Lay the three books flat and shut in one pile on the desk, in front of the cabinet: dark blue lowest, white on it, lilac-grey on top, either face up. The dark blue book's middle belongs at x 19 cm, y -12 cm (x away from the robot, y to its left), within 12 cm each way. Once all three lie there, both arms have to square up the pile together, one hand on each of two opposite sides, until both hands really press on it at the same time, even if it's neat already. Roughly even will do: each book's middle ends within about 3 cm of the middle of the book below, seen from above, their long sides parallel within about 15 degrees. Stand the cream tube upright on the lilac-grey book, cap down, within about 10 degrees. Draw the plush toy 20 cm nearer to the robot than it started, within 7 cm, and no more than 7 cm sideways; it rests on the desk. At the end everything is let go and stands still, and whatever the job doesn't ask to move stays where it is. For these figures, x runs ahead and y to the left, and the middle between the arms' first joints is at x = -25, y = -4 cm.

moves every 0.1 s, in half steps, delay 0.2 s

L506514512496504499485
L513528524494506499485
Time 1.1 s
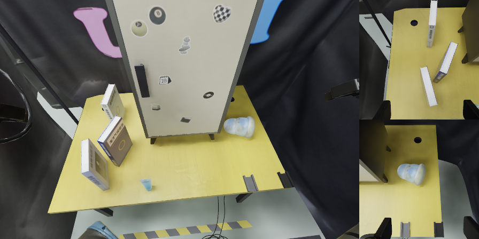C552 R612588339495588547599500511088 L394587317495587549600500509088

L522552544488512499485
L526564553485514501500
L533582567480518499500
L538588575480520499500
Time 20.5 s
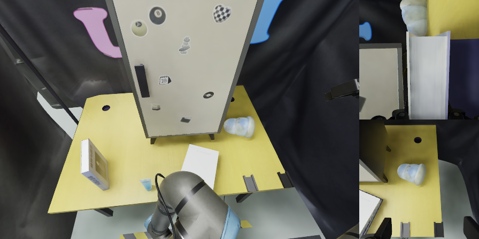C552 R612588339495588547599500511088 L517708317528514595496599486036

hold
hold
L501496504491500502516
L503492507485500505516
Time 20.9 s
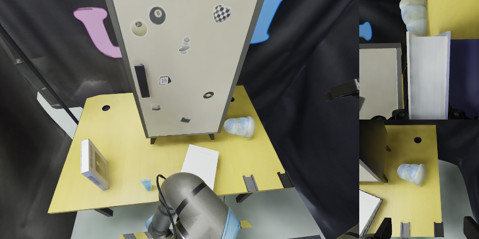C552 R612588339495588547599500511088 L517709317528514595495599486036

L504486511476500505535
L504486511476500505532
L500492500474500506522
L498502489474500506510
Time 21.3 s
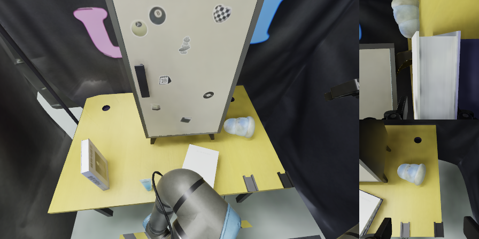C552 R612588339495588547599500511088 L517707319527529592492596473067

L495508478476500507500
L494510474478500505500
L491506469480500506500
L492504465480500506500
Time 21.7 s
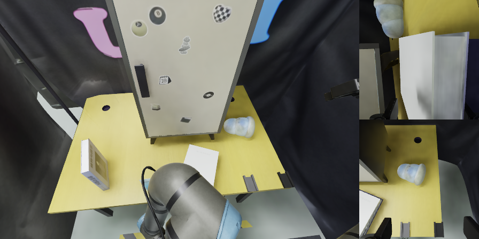C552 R612588339495588547599500511088 L516709315525544586487590458073

L494492466480500506500
L493482468480500506500
L488456473476494507500
L481440477474488506500
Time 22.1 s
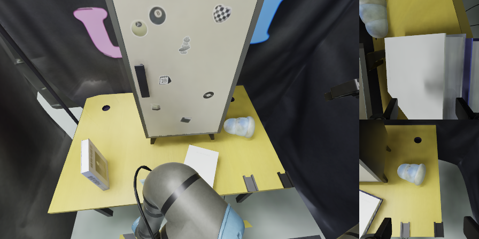C552 R612588339495588547599500511088 L514708309523556580484583447073

L469428491474474506500
L460432503476464507500
L447436514476454505500
L440438519479452503500
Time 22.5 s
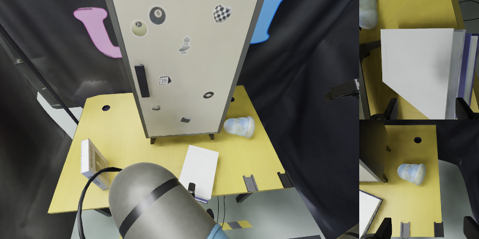C552 R612588339495588547599500511088 L509698307510568573489574433073

L427444522479452501500
L423444523480452499500
L414446523479452495500
L411446522479450493500
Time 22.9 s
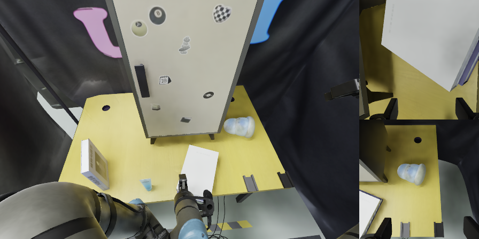C552 R612588339495588547599500511088 L495687310486579560513562422073

L406448523481452492500
L406450523483452492500
L404452523484452490500
L404454523484450488500
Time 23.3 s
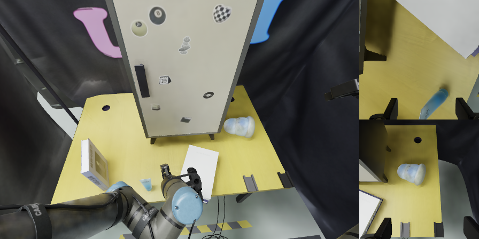C552 R612588339495588547599500511088 L478678314474586544539551423073

L402456524487450487500
L402456524487450485500
L402458524489450485500
L402458524489450485500
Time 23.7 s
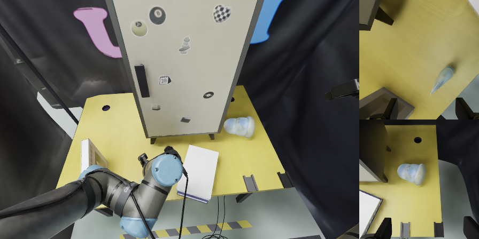C552 R612588339495588547599500511088 L462671318470591528562541434073

L402460524492450484500
L400458524492450482500
L400462524494450482500
L399462526494450482500
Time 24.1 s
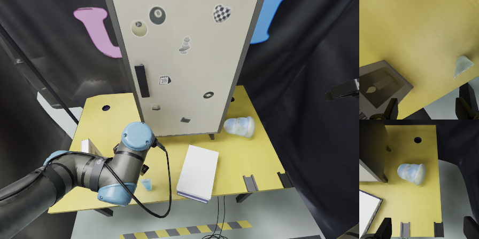C552 R612588339495588547599500511088 L444664322473595513584530455073

L401466526496450483500
L401466526496450481500
L402470524498450481500
L402470524500450482500
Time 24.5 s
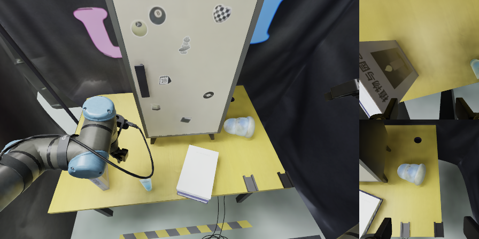C552 R612588339495588547599500511088 L424658327483599501598517487073

L404478523502452482500
L408482524502454482500
L421494521504460484500
L434500517503464488500
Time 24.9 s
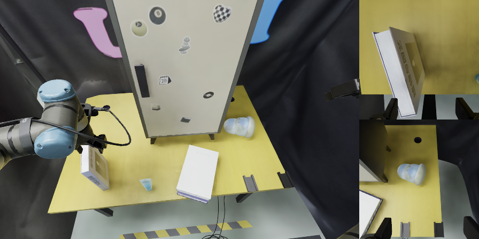C552 R612588339495588547599500511088 L406654331495600499599506516073

L456514510502476492500
L467522509501484494500
L486518505501494496500
L493510503
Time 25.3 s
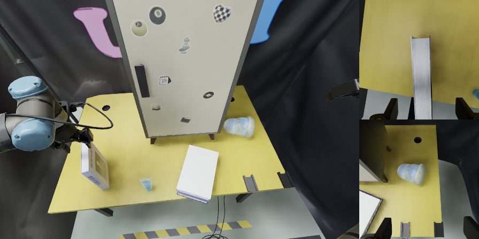C552 R612588339495588547599500511088 L399656333499600500595501530073

hold
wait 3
L500518500
L500536500
L503566497
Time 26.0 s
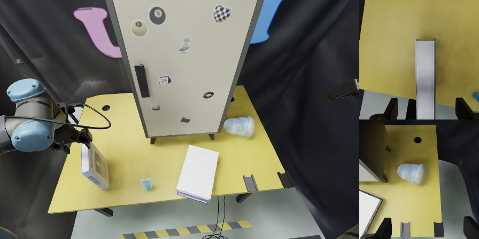C552 R612588339495588547599500511088 L398658333500600500595500531073

L503578497
L503582497500500500479
L502572499500500500479
L502554499500500500480
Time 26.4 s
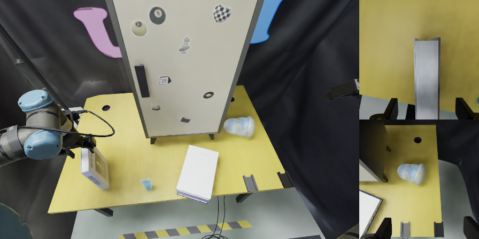C552 R612588339495588547599500511088 L398670333500600500595500531073

L503542497500500500494
L502520499500500500460
L502510499500500500460
L502500500500500500460
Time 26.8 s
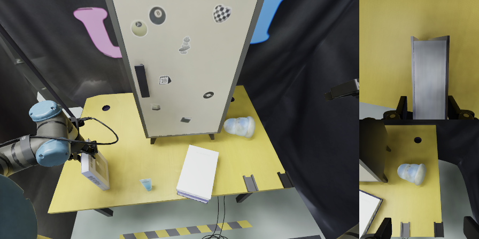C552 R612588339495588547599500511088 L398678333500600500595500531051

L502500499500500500463
L500500498500500500467
L500500498500500500467
L500500498500500500467
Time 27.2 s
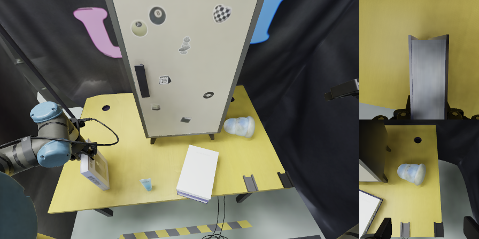C552 R612588339495588547599500511088 L398678333500600500595500531033

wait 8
L502480500
L502458499500502502490
L512424501499508506490
L521408497498514510490
L545406492496528516490
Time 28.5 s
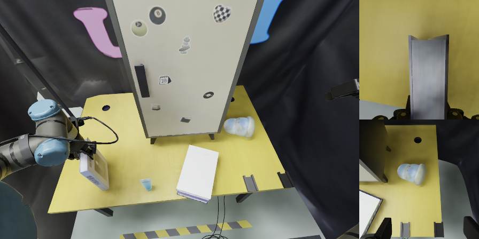C552 R612588339495588547599500511088 L400670332499600499596502529033

L563418486497538522490
L580440482498546526490
L583456480499544529490
L587476479499544529490
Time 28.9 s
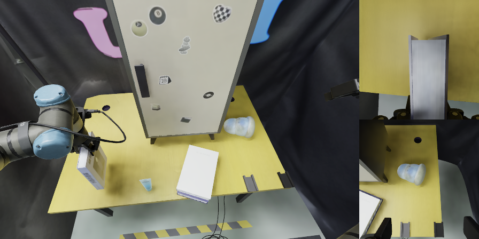C552 R612588339495588547599500511088 L410657330487599498599513509033

L589482482501544529490
L591492480504546528490
L593494481508546529490
L593502479508546527490
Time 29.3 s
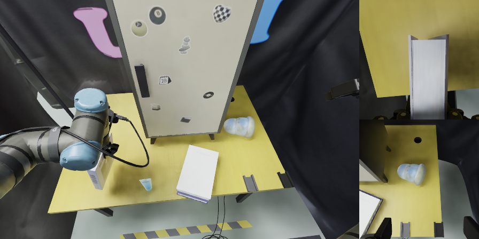C552 R612588339495588547599500511088 L426654326470595505593530482033

L595506481510546527490
L593512479513546526490
L595516481515546524490
L595518481515544522490
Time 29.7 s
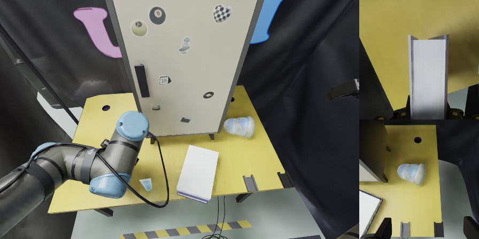C552 R612588339495588547599500511088 L443656322458588521578547459033

L597520482515544522490
L595522481519544523490
L594524483520546521490
L594526485522546520490
